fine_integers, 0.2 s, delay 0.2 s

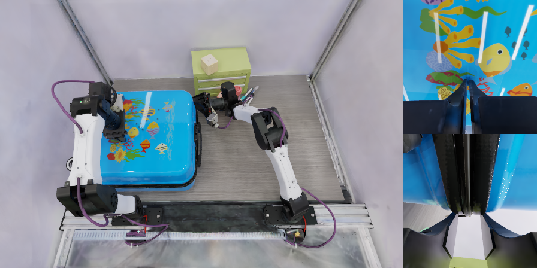R 494 86 115, -15 99 -8, 1 8 100, 33. L 243 330 238, 29 2 -96, 10 -100 1, 0. Camera -154 9 951, 50 3 -87, 0 -100 -4
49425,8647,11469,1332,-22212,-20480,3290,24318,33004,23833,-31012,-1529,-4657,0

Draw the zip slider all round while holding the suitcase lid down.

49533,8616,11376,1444,-22169,-20447,0,23993,32978,22354,-31118,-1524,-3584,0
